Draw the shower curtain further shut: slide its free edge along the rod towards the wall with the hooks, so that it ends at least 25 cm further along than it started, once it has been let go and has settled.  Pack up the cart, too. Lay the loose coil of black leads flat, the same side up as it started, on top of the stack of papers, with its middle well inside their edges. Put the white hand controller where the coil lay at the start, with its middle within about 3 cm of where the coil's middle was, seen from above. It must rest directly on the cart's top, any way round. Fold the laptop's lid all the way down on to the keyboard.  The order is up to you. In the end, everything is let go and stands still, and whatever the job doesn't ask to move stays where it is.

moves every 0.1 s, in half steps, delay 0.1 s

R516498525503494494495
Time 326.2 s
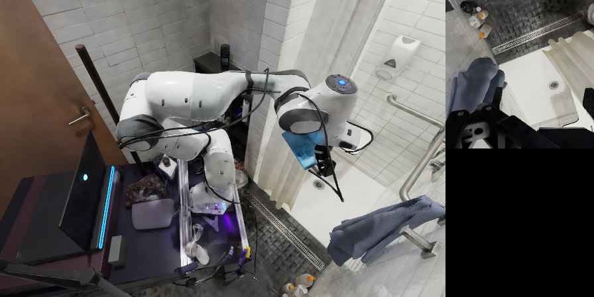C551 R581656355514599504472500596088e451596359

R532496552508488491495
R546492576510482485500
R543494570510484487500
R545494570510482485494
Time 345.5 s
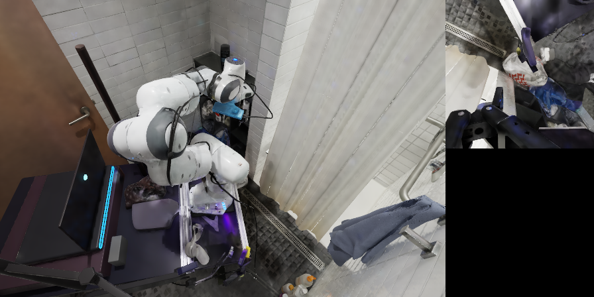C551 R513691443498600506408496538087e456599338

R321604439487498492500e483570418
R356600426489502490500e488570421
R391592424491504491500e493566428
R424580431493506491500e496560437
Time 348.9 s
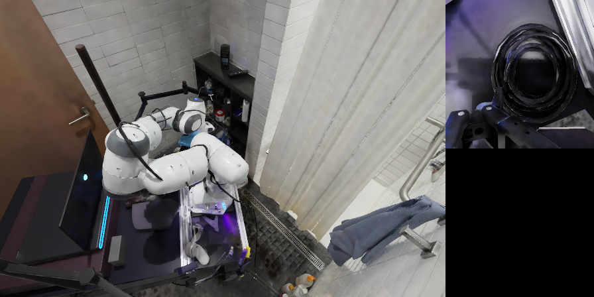C551 R468737422494597477403500526087e435623335

R504498503504494499500
R506498501504496499500
R506498501
R506498499
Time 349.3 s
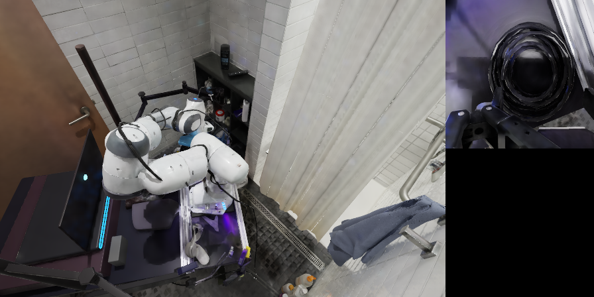C551 R467737423494597477403500524087e435623334

R507498497
R505498497
R505500497
R500498498
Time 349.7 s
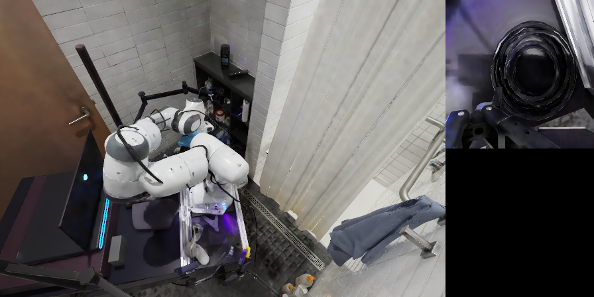C551 R468737423496598479403501523087e435625333

hold
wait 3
R498518502500498502500
R498534502
R500546502
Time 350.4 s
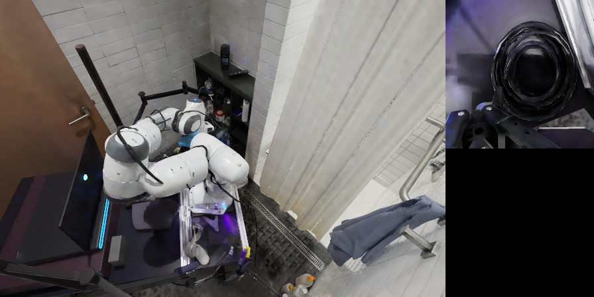C551 R468737423495598479403500523087e435625333

R504540503
R505538507501498496500
R502534512
R500532512
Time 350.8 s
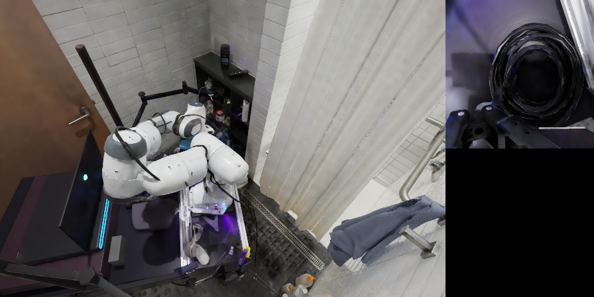C551 R468742421494597478403499523087e433626334

R500526512
R500524512
R500526512
R500528512
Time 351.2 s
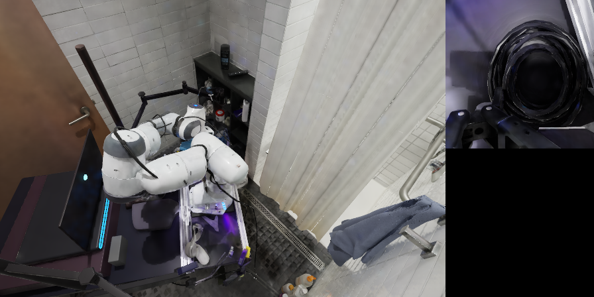C551 R468745421495597478402500522087e432627335

R500530510
R500524510
R500518510
R500514512
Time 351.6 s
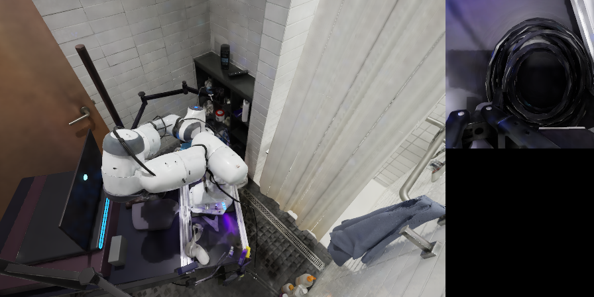C551 R468747421495597478402500522087e431628337

R500512510
R501510508
R501506504
hold
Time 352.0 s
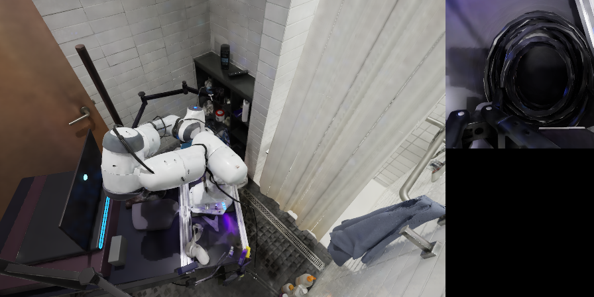C551 R468749423496598479402501522087e430628339

hold
hold
hold
hold
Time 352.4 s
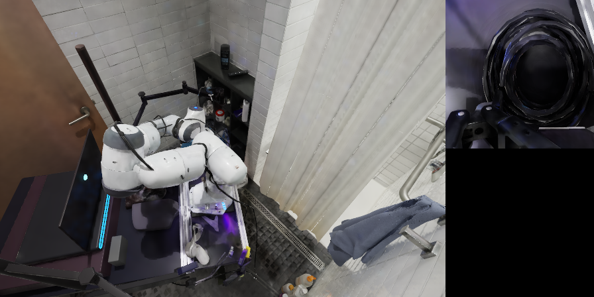C551 R468749423495598479402500522087e430627340

hold
hold
R500498498498500500460
R500498498498500500460
R500498498498500500460
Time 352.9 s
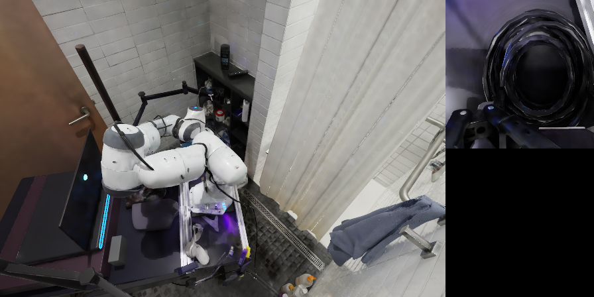C551 R468749423495598479402500522083e430627340

R500500498500500500460
R500500500500500500460
R500500498500500500460
hold
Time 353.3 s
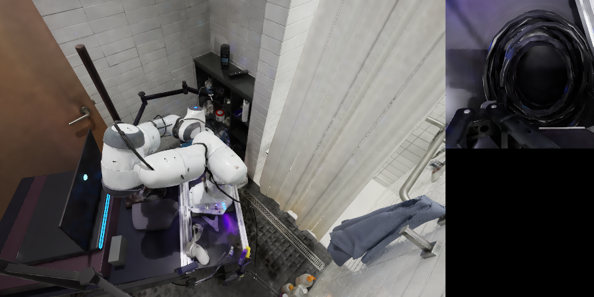C551 R468749423496598478402500522081e431626340

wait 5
R500480498
R500462498
R496440497500494500490
R493424493498490500490
R481416483498476502490
R472414475496464501490
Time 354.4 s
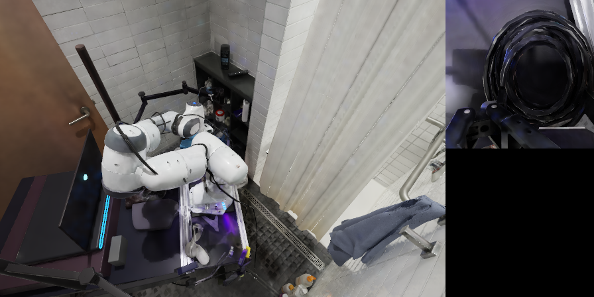C551 R468742424497598479401500517081e434624336

R466416470498454500490
R464416470498448500490
R464418472498446498490
R465416476498446498490
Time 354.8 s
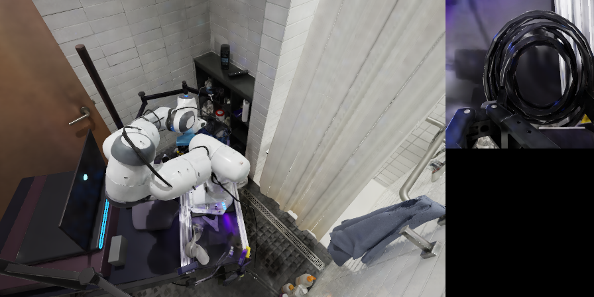C551 R462731422501598478400499494080e441621327

R463416478500444498490e543538424
R461416480500444498490e540540429
R474436486501460496490
R487456490501478496490
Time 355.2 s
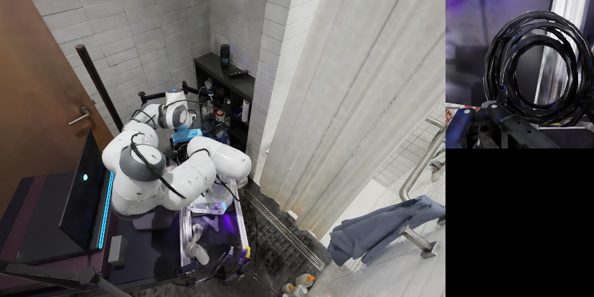C551 R457722419505597478405498470080e448621319

R499472492501490496490
R503478494
R503480494
R503480492
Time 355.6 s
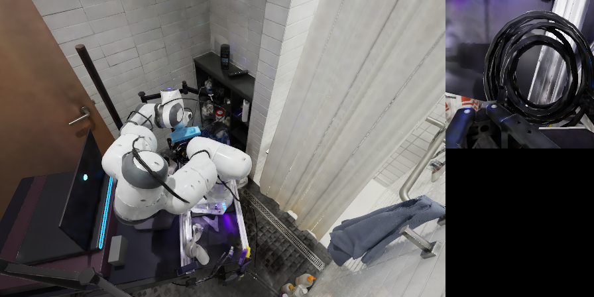C551 R455719419508598480408500461080e450623316

R501482494
R498488498
R498494498
hold
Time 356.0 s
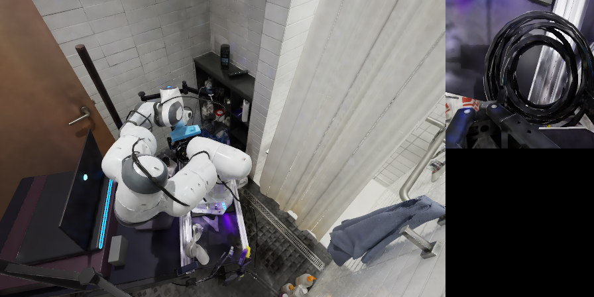C551 R455717418509597479408500461080e449625315

hold
R498500498e506494499
R491498494500498502490e515486496
R480492487502496502490e532478489
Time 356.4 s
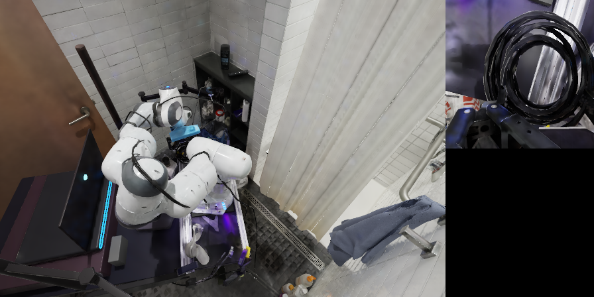C551 R455716418510598480408501460080e450626313

R467488478502494502490e554466480
R454484468503492505490e577452474
R444482459503490505490e599436473
R437480451505488507490e621422479
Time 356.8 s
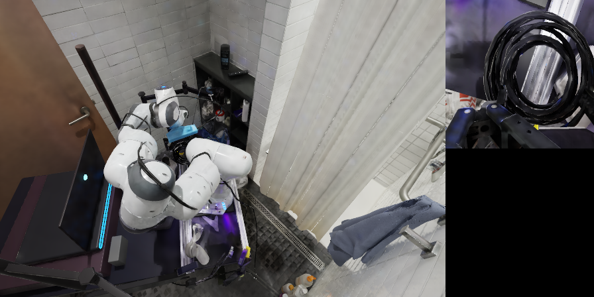C551 R451713415510598482411501455080e456624310

R434482443505488509490e637410490
R434484435503486509490e649402504
R435490425501486508490e655398521
R438494417499486508490e655394541
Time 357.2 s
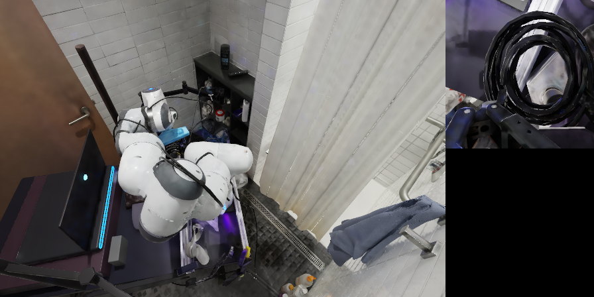C551 R442708406509599486415500447080e475617305

R441500412497486508490e654394563
R446506406495486507490e644396584
R453512401493486505490e631398602
R460520398491486503490e615402618
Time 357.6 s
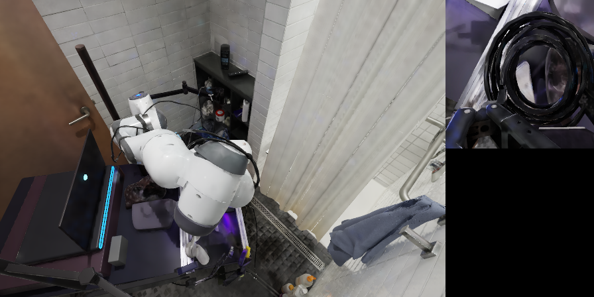C551 R433705393507599488421498438080e498606310

R466526397492486501490e592408630
R472532396490488498490e571416639
R478538397492488497490e548422641
R486544398493490495490e526430638
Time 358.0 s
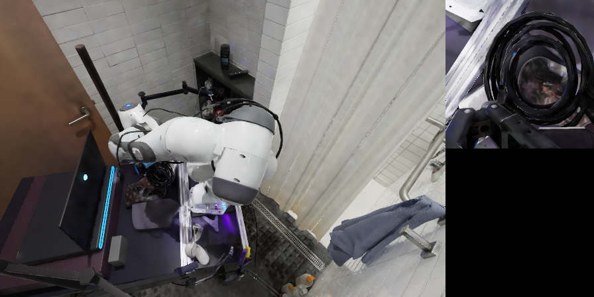C551 R429706378507599486428495430080e515595324

R494548402495490493490e505438632
R501550407495490491490e489446622
R505550416498492489490e474454609
R508550424499494492490e464462596
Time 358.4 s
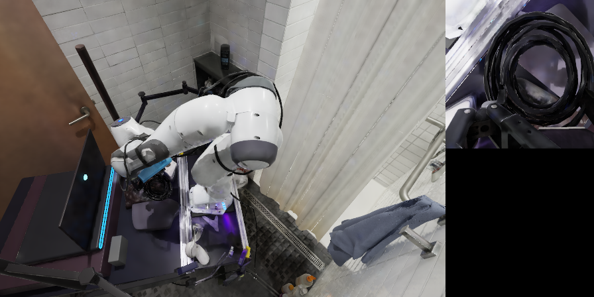C551 R428710363511598485434496425080e520588341

R509548433501494492490e459468580
R511546441501496492490e457474566
R512542451501498494490e457480552
R510536463503500496490e463484539
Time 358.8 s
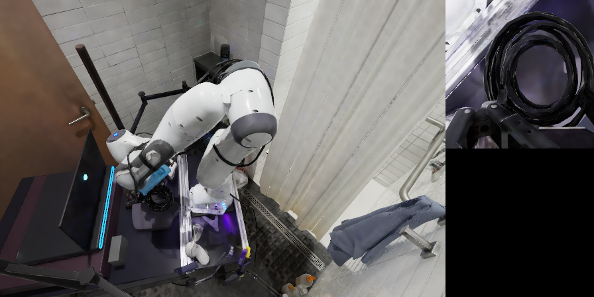C551 R430715354516598486439498421080e518584353

R506528475e469488527
R503522484e475492516
R499516492
R499514496
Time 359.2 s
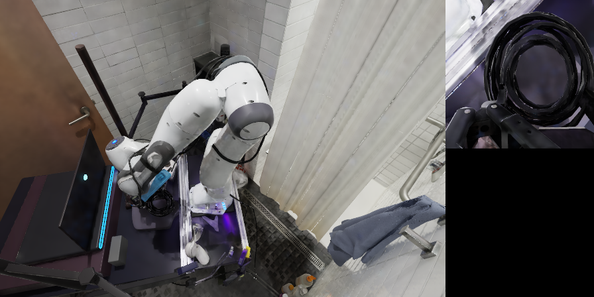C551 R431717350518597486440500420080e515582356

R498514498
R499514496
R501512496
R501508496
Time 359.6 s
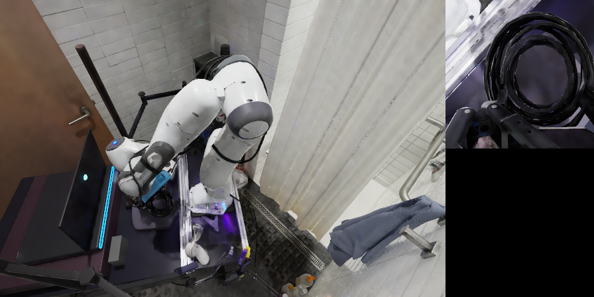C551 R431718350517598487439500421080e515582357

R500504498
hold
hold
hold
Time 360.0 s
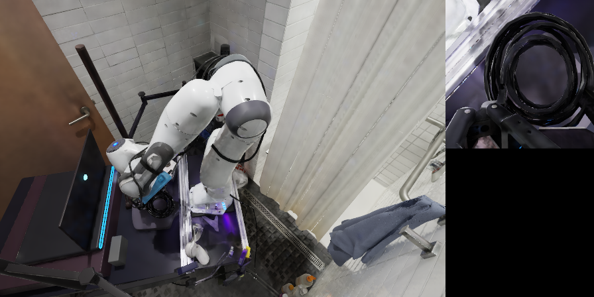C551 R431719350517598487438500421080e513582357

hold
R482522499
R464546498
R464552496
R461560494499498494490e374492500
R459558491497498493490e374498502
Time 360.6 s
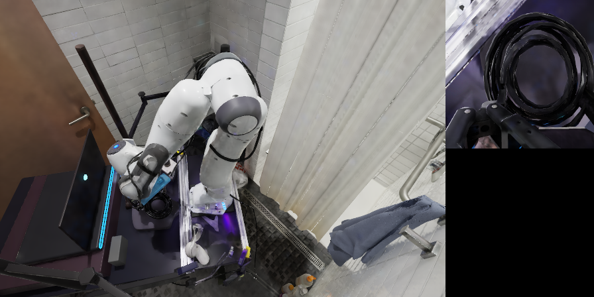C551 R428724350515598487438500422080e506581358

R457552491497498495490
R459546489494498497490
R469540491494496497490
R477534494496496497490
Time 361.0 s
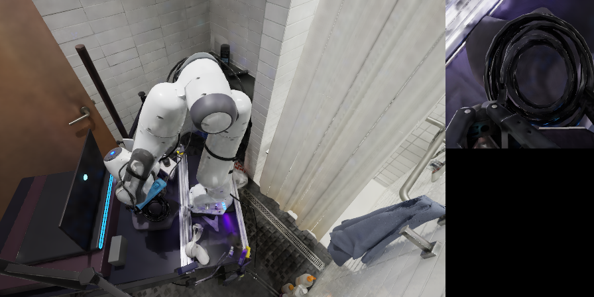C551 R423731350516598488437501422080e492580359

R483530495
R486520496
R491516494
R492516497
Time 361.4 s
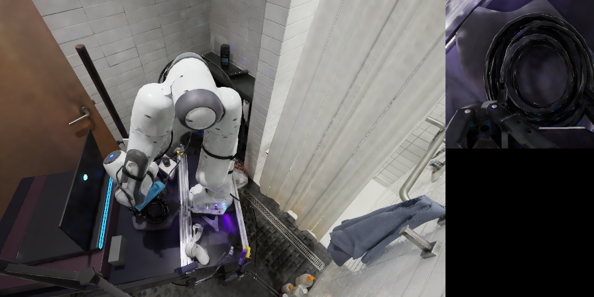C551 R422735349517598487438500422080e485581361

R492518497
R494518497
R494514497
R494508497
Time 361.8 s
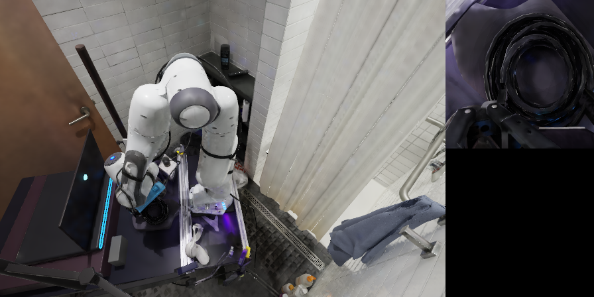C551 R421737349517598487438500421080e481582363

R494504497
R494500499
R494500499
R494500499
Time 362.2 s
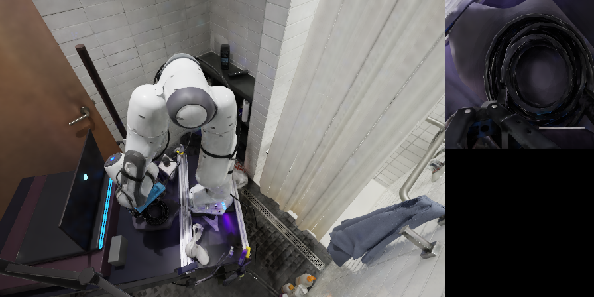C551 R421738349517598487438500421080e480582363

hold
hold
hold
R502500500500500498514
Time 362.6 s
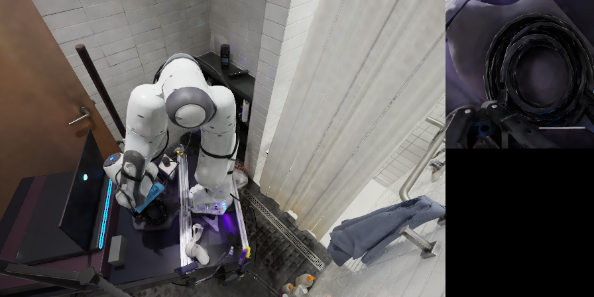C551 R420738349517598487438500421080e479582364

R502498500500500498508
R502498500500500500508
hold
R506500501
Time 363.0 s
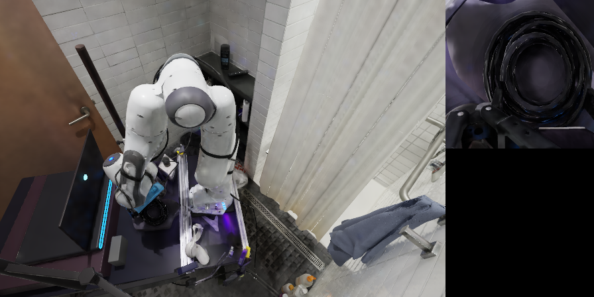C551 R420738349517598487438500421088e479582364

R506500501
R506500501
R506500501
R506500501
R506500501
R506500501
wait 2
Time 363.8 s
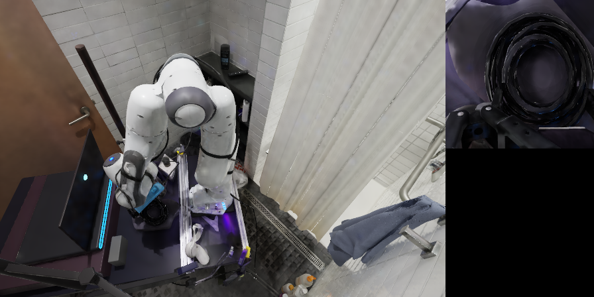C551 R420738349518598487438500421088e479582364

R500476500
R500454498
R498416500
R494388499
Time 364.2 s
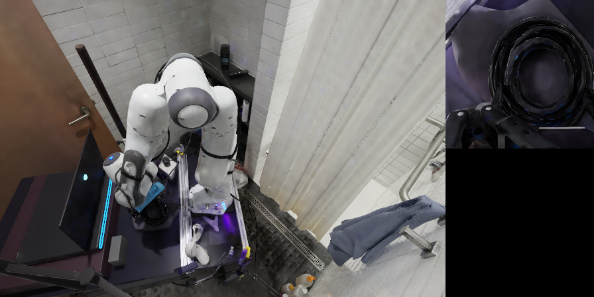C551 R421736349519597486438501422088e482581362

R492406499
R492434499499498506500e582500456
R496468497e543502472
R500488498
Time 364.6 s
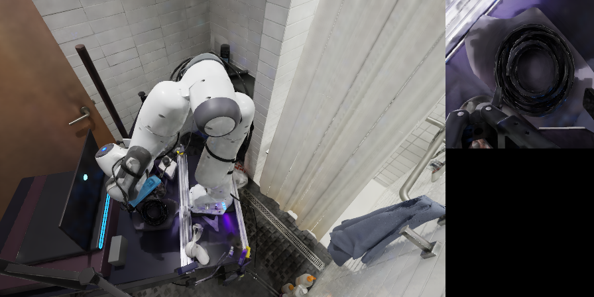C551 R421724349518598487438501422088e496580356

hold
hold
hold
hold
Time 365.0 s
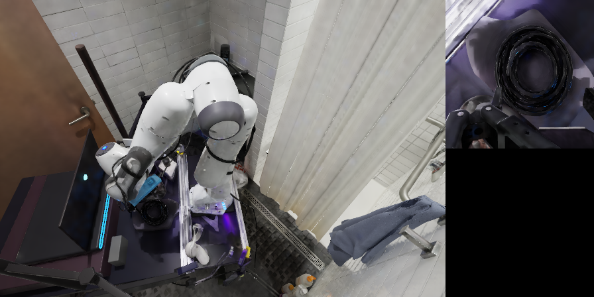C551 R421723349518597486438500422088e498581355

hold
hold
hold
hold
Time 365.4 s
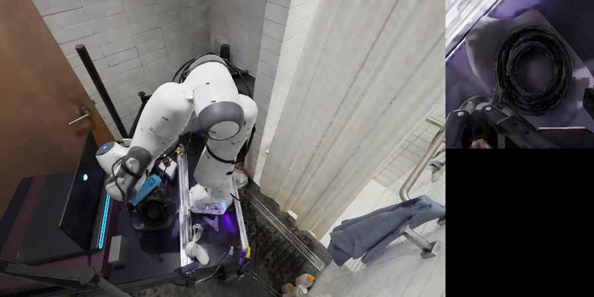C551 R421723349517597486438500421088e498581355

hold
R484468497507488509472
R471438493511476520472
R459412491516468529460
R455398489521464536460e633532438
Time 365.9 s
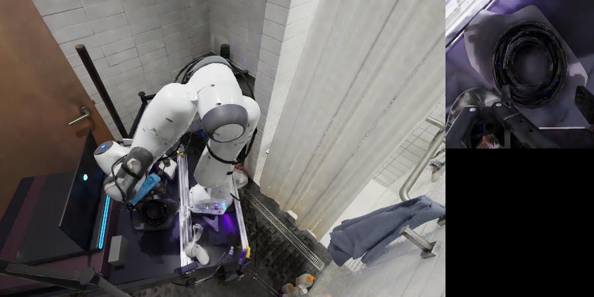C551 R418719349514598488443498418069e502581353

R457396489520462540460e638542437
R457398489520462540460
R457404491518464541460
R457410491516464541467
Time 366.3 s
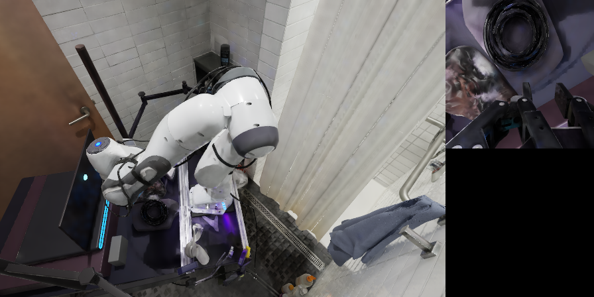C551 R410705347496600498460497408028e518586345

R455420489511464542477e592546472
R449426488509464546487e579544476
R445432491508466548500
R444434493508466548500
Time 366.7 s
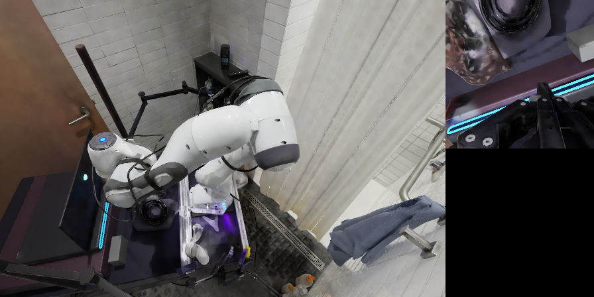C551 R403693344477597500478495403000e531592341

R443438489508466548500
R444440485505466547500e528510513
R444440485503466547500e515500519
R441440487503466547500
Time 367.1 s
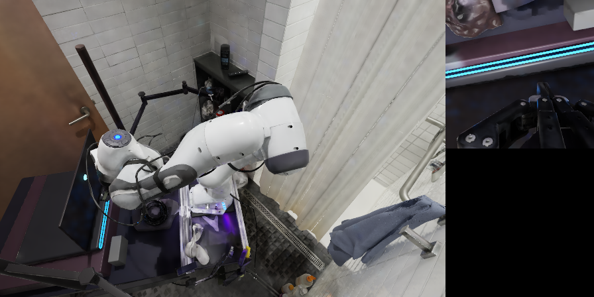C551 R395683342455589498496495400000e536595341

R433442485505470543500
R426446480504472537500e447458542
R420458481502480523500e424454522
R412468482500486510500
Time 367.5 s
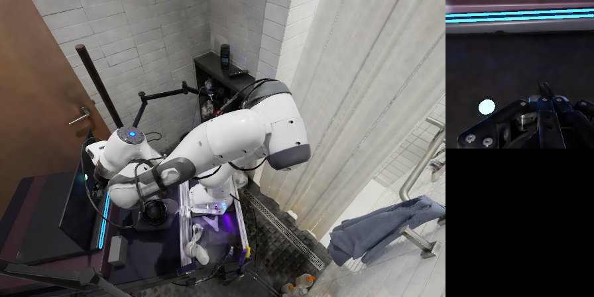C551 R387674340438578492512499401000e536593343

R400476482500494502500
R389482482498498498500e378458489
R381490483501498494500e365458493
R377496482501498492500
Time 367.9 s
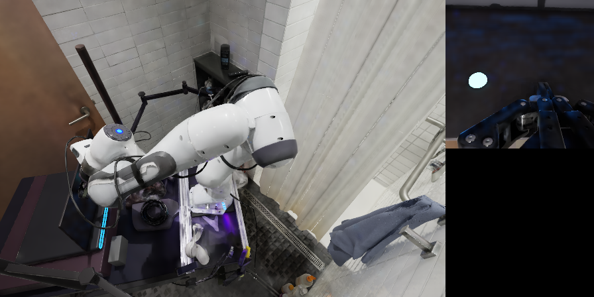C551 R376671338437577490516500401000e526589342

R387498482499498492500
R384502479497502491500
R380506479495502491500
R386508480493502493500
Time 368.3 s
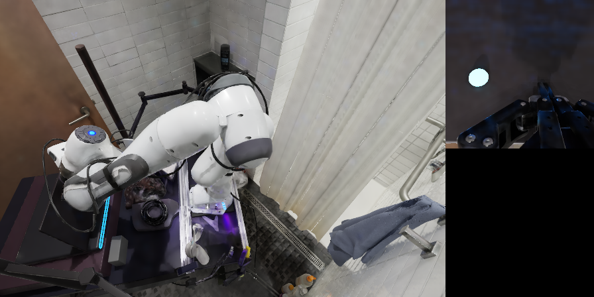C551 R364672336441580492518503402000e511586340

R384514479493502493500
R384518479491502492500
R390518478491502494500
R406516479488502496500
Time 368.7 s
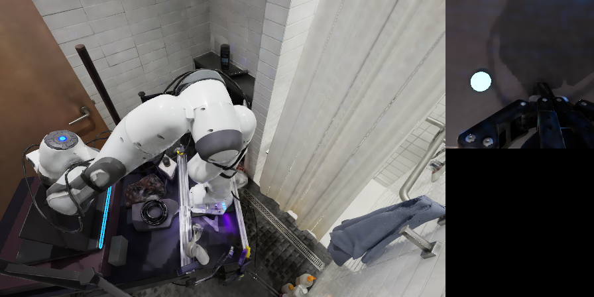C551 R351676335446584495517505402000e494584343

R420504479486502502500
R438488480485500506500
R438482480489500506500
R442482481491502507500
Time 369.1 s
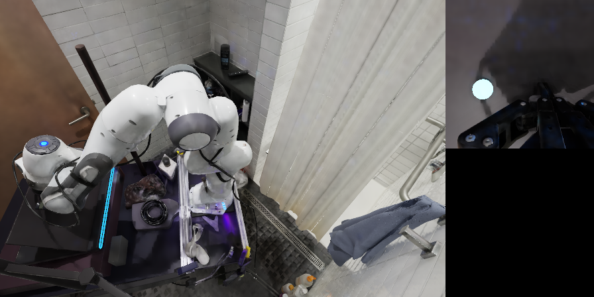C551 R343682334451587493517502402000e480584349

R444480481495502507500
R434498481497500504500
R420514479502500502500
R424514482
